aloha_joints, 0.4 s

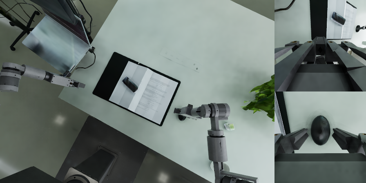R joints 139 -64 -120 -59 47 93 20, 502 -348 18, 0 1 -100, 15 -99 -1, 65. L joints 70 68 -62 -121 -40 88 -68, 376 257 172, 20 -44 -88, 1 -89 45, 0. Camera 328 -112 1084, 16 8 -98, 44 -90 0
[1.223, 1.178, -1.074, -2.120, -0.699, 1.534, -1.188, 0.00, 2.424, -1.124, -2.094, -1.033, 0.818, 1.627, 0.343, 0.88]

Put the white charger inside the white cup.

[1.241, 1.172, -1.085, -2.121, -0.692, 1.507, -1.170, 0.00, 2.443, -1.087, -2.072, -1.120, 0.840, 1.720, 0.372, 0.91]
